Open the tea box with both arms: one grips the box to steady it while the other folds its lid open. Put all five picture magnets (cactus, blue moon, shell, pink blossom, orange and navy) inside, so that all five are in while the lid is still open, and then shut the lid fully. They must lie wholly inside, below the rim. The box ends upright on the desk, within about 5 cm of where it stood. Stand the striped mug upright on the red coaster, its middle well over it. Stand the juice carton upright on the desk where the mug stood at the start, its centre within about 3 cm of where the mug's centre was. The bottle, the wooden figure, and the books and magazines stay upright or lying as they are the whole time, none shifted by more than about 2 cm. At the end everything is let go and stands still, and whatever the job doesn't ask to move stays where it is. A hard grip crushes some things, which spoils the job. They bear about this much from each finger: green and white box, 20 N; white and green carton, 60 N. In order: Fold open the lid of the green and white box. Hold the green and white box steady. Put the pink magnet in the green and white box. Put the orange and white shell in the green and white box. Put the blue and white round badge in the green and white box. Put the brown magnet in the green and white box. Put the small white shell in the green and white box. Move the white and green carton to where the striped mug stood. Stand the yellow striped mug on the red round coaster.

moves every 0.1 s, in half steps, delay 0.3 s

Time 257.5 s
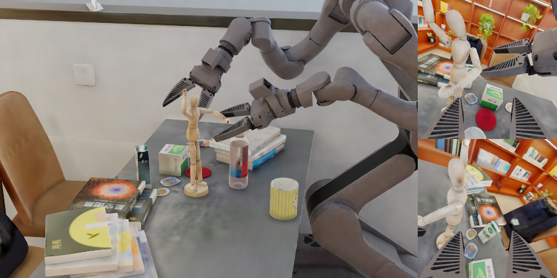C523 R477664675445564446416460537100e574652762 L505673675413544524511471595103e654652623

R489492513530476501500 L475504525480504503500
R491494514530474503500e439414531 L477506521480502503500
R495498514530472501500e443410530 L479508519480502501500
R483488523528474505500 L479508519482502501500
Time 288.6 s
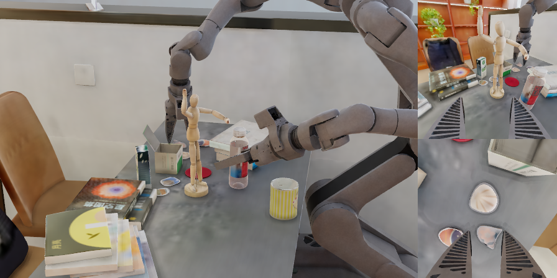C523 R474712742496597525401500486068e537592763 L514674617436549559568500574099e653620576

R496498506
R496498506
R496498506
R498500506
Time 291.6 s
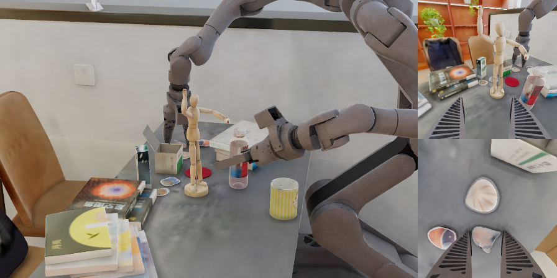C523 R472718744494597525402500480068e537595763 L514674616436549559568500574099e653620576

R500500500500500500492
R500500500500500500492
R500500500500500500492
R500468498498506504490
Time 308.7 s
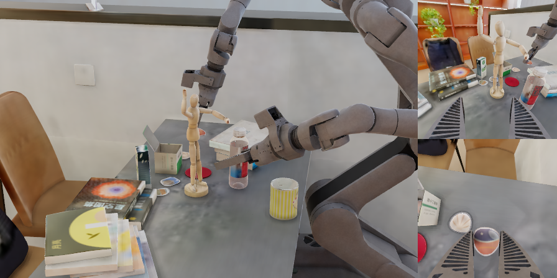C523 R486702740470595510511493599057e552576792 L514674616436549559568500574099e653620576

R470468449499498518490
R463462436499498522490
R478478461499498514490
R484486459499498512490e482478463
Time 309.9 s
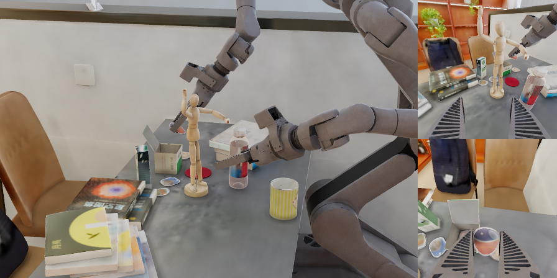C523 R471688712439579507509499600057e541570774 L514674616436549559568500574099e653620576

R487510477503498512490
R493514480502498510490e488502444
R495512484502498508490e490494446
R491502484502498508490
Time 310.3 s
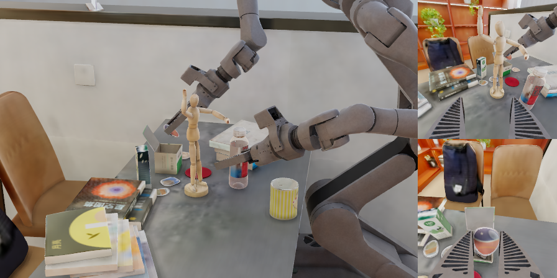C523 R467686703430572504507501600057e538570764 L514674616436549559568500574099e653620576

R491502488500498508490
R496508492500498506490
R498508492500498506490e497502470
R496506492e497500468
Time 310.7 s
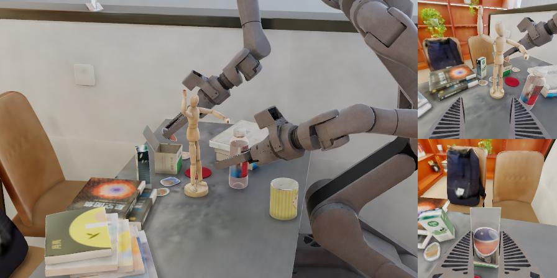C523 R465688700426568504506500600057e536571755 L514674616436549559568500574099e653620576

R496502490502500504490
R494498496
hold
R500502506
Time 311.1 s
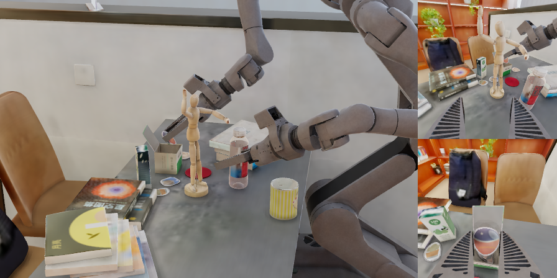C523 R465690698424565503504500600057e535572751 L514674616436549559568500574099e653620576

R500502508
R500502506
hold
hold
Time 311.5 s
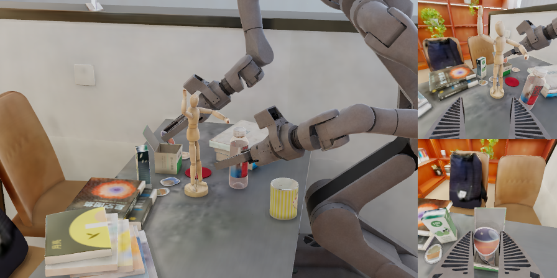C523 R465689698424564504504500600057e535572749 L514674616436549559568500574099e653620576

hold
R500514500
R500524498
R500528494
R500516492
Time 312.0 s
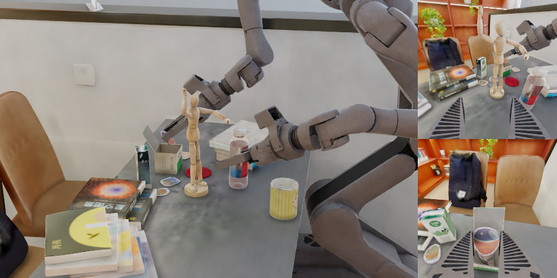C523 R464690698424564504505499600057e535573749 L514674616436549559568500574099e653620576

R500512492
R500512494
R500514494
R500512490
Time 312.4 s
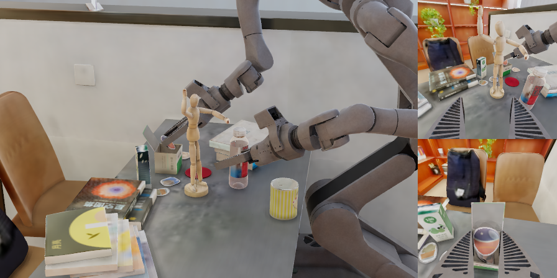C523 R464694699424565505506499600057e535576748 L514674616436549559568500574099e653620576

R500510490
R500510490
R498510492
R498504492
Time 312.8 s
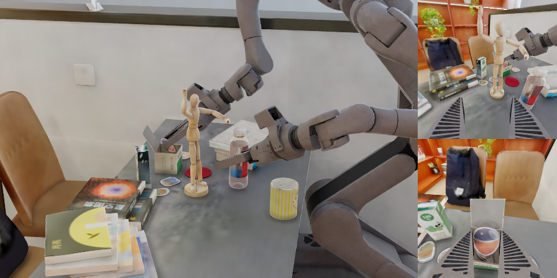C523 R465697699424565505506499600057e535579748 L514674616436549559568500574099e653620576

R500500492
R500498490
R500498490
R500498492
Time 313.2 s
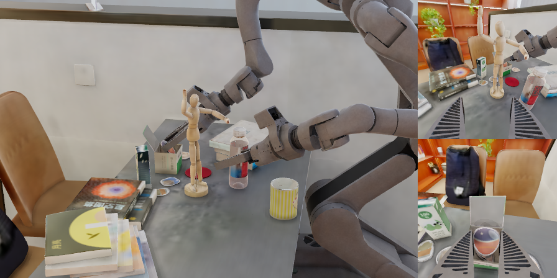C523 R465698699424565505506499600057e534580747 L514674616436549559568500574099e653620576

R498498492
R498498494
hold
hold
hold
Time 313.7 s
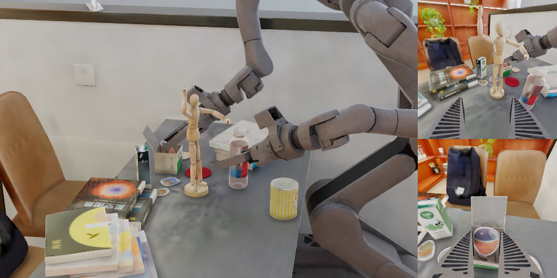C523 R464698698424564505505499600057e534580747 L514674616436549559568500574099e653620576

hold
R500500500500500500514
R500500500500500500506
hold
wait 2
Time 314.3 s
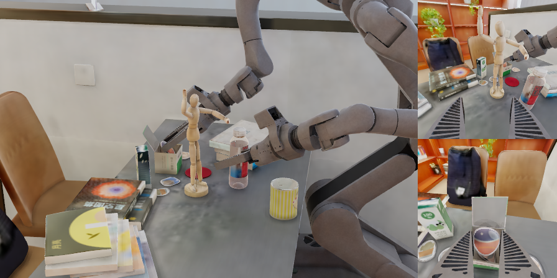C523 R464698698424564504505499600062e534580747 L514674616436549559568500574099e653620576

hold
R500478492504492498500
R499454484506486494500
R494452464506474492500
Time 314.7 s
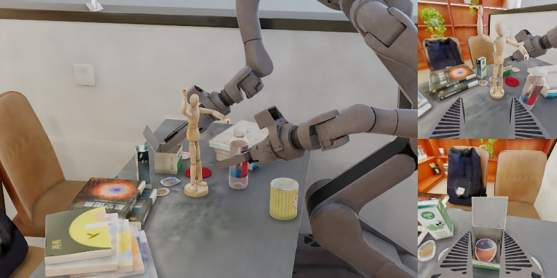C523 R464698698424564504505499600063e535579748 L514674616436549559568500574099e653620576

R492466452506466492500
R494480446506462492500
R492486448506462492500
R492496450504464490500e507480520
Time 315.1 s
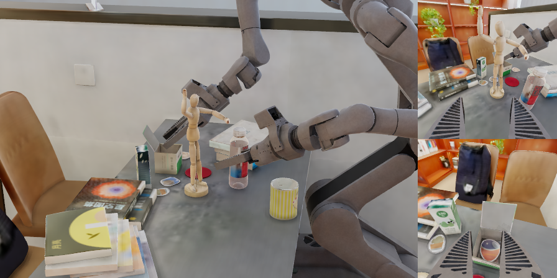C523 R465693692427568496491496599063e535571750 L514674616436549559568500574099e653620576

R494502450504464490500e505490518
R498514454505466484500
R500524456505468482500
R503538466509474478500
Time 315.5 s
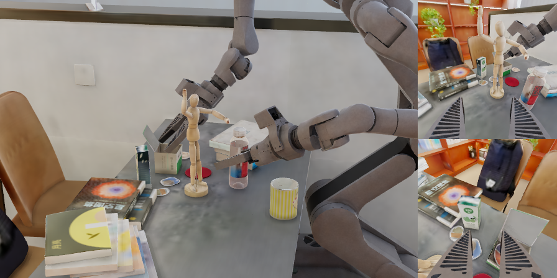C523 R465692681436574479463495593063e537565753 L514674616436549559568500574099e653620576

R509552478511480476500
R511544483507488480500e491536478
R510538490507494486500e493538482
R508536494507496488500
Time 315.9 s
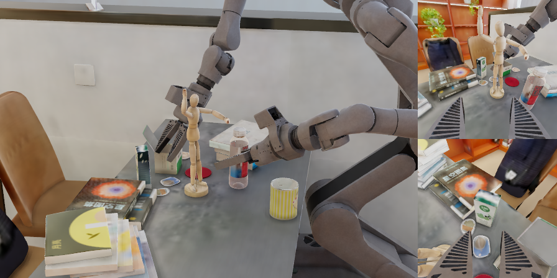C523 R465698674453583471444497583063e536566751 L514674616436549559568500574099e653620576

R510534492506496490500
R510528492504498492500
R510522494504498492500
R508518494504498494500
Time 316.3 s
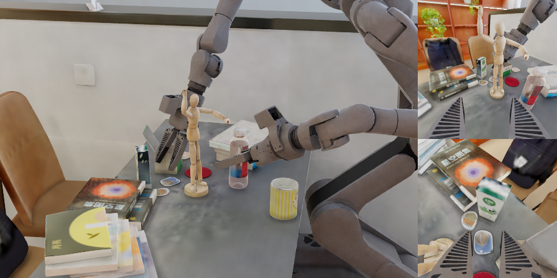C523 R466705673462589474440499580063e535573747 L514674616436549559568500574099e653620576

R506516494504500496500
R508516496502500494500e498526496
R508516498502500494500e498528500
R504516500502500496500
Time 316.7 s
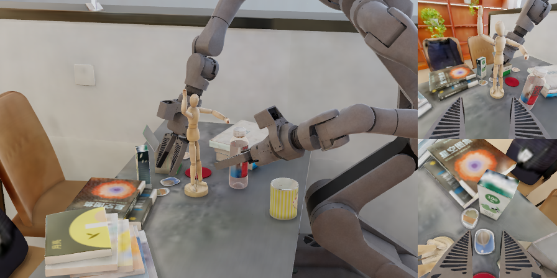C523 R466709672466591476439499579063e535577743 L514674616436549559568500574099e653620576

R504512498
R504506496
R504502496
R504502496
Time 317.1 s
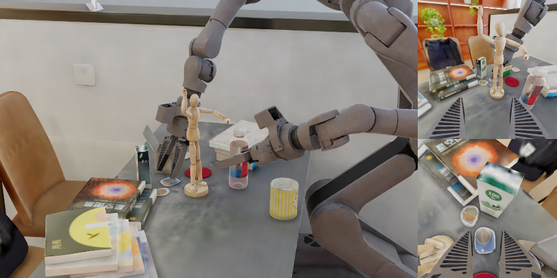C523 R467712672469592477439499579063e534580743 L514674616436549559568500574099e653620576

R504502496
R504500496
R502500496
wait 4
R500510500
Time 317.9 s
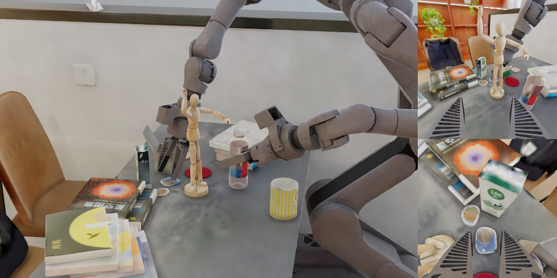C523 R467712671469592477439499579063e534581742 L514674616436549559568500574099e653620576

R500516498502498498500
R500518498
R500514502
R502514506e500520510
R500514506e501522512
R500512508
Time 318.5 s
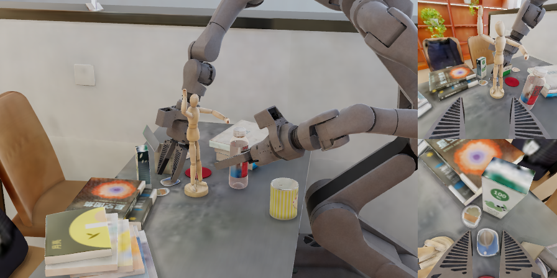C523 R467714670470593477438500579063e535584741 L514674616436549559568500574099e653620576

R498510508
R498508504
R498506502
R498506502
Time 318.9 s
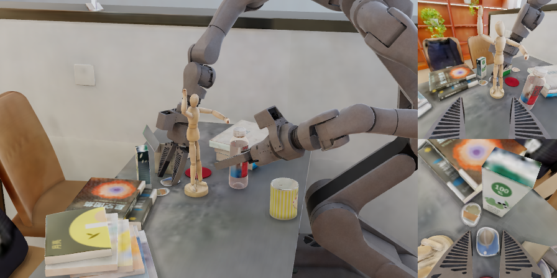C523 R467716670471593477438500578063e535587742 L514674616436549559568500574099e653620576

R498504502
R498504502
R498504502e500510508
R498502504e500508508
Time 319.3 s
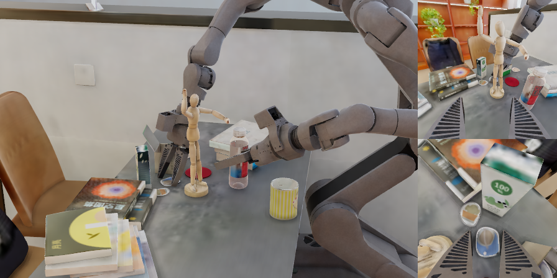C523 R467717670471593477438500578063e535588742 L514674616436549559568500574099e653620576

R498502508
R498502506
R498502504
R498500504
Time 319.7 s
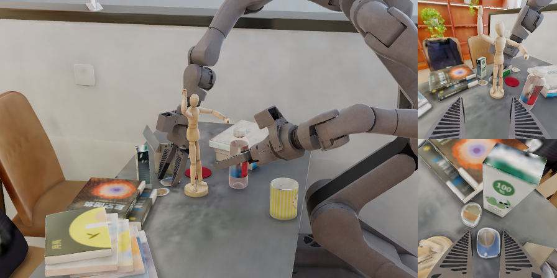C523 R467718670470593477438500578063e535589742 L514674616436549559568500574099e653620576

R498500504
R498502504
R498502504
R498500504
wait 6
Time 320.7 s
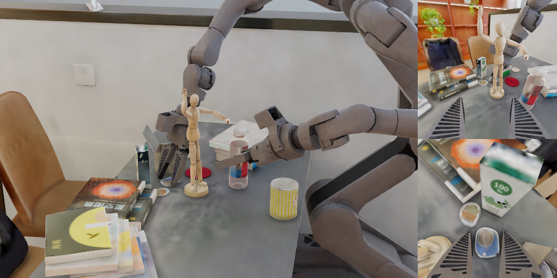C523 R467718671470593477438499578063e535589742 L514674616436549559568500574099e653620576

R502500500500498500479
R502500500500498500479
R500496500500498500489
R496490498500500502494e500506500
R498490496498500502494
R502498496498500500494
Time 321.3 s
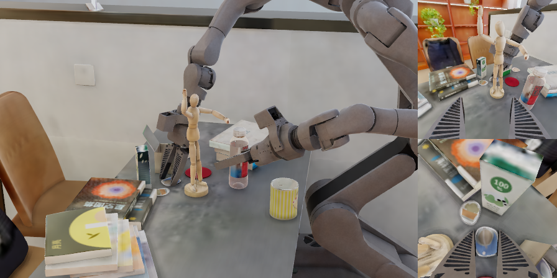C523 R468718671471593477438499578048e535588743 L514674616436549559568500574099e653620576

R500498496500500500504e502506490
R498496494
R500498492
R500496492
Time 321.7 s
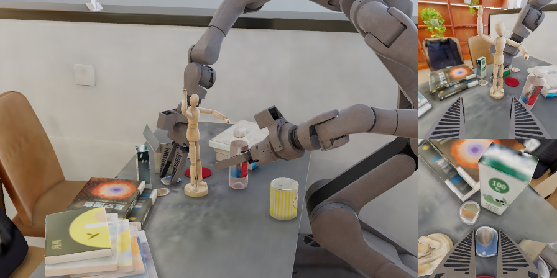C523 R468717672470593478438499578048e534589744 L514674616436549559568500574099e653620576

R502498494
R502498496
hold
hold
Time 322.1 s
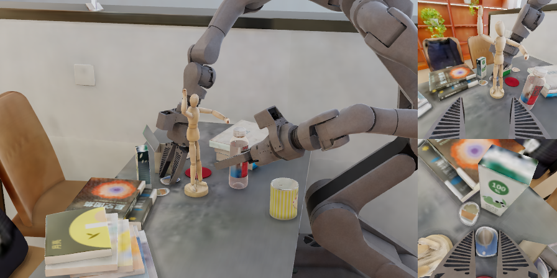C523 R467717672470593478438499578048e534588744 L514674616436549559568500574099e653620576

hold
R500468498492504502500
R500436498486510505500
R488422505480520507500
R482426505476528507500
R484434509476532505500e511488580
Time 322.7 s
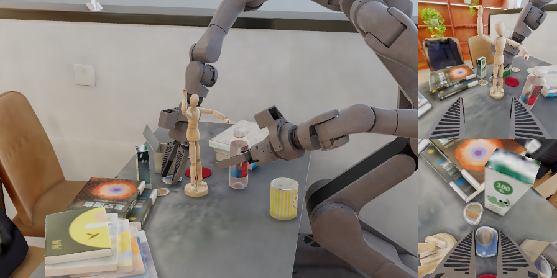C523 R469713670470592475439501579048e535586747 L514674616436549559568500574099e653620576

R485438513476534505500e515500577
R489446522478536505500
R493452526480536507500
R489448532486538511500
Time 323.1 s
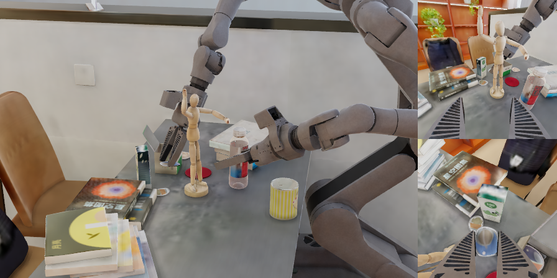C523 R467699670460586468454512588048e536580760 L514674616436549559568500574099e653620576

R490450542490538510500
R494460556501536514500
R495470568509534518500e502504508
R498484542507518512500e500502502
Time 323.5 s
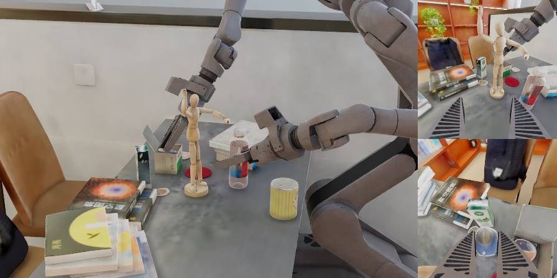C523 R466690675448580470476520595048e539580770 L514674616436549559568500574099e653620576

R504502538508514508500
R502506550515514511500
R504502544515512511500
R503504528508508508500e491476466
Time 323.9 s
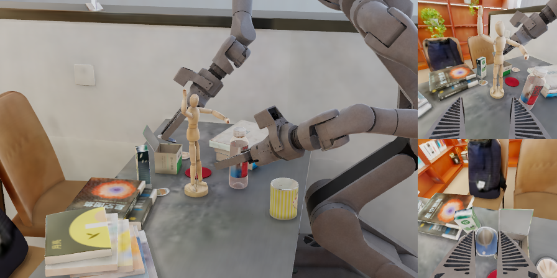C523 R465684685436575484493515599048e539579772 L514674616436549559568500574099e653620576

R503510522508506508500e488476458
R497504516509504512500
R499508516506504510500
R503510514506504508500e492488462
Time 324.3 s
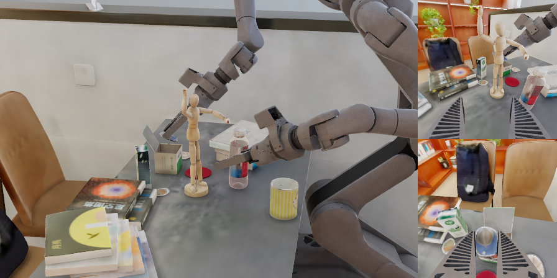C523 R466686693430572495500507600048e538578767 L514674616436549559568500574099e653620576

R505512514506504504500e492480456
R498502508504500506500
R496502510504502506500
R499504512504502506500e496488464
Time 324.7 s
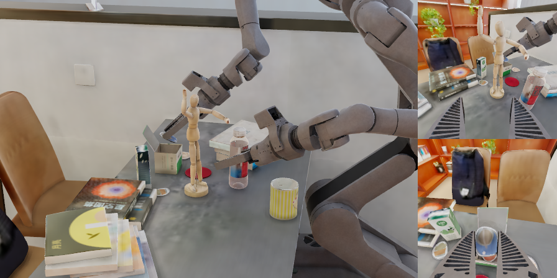C523 R466688696427568501503503600048e536577760 L514674616436549559568500574099e653620576

R501508512504502506500e496484458
R496498504
R496496500
R494498506
